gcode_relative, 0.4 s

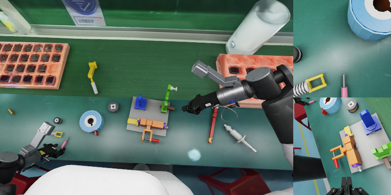R 303 -173 265, -12 66 -74, 79 -39 -47, 0. L 141 406 30, 25 -12 -96, -44 -90 0, 40. Camera 142 -32 841, 33 1 -94, 4 -100 0

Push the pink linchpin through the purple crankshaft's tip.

T2 G91 G1 X-0.6 Y-0.6 Z-3.1 A0.0 B0.0 C0.0 S32.5
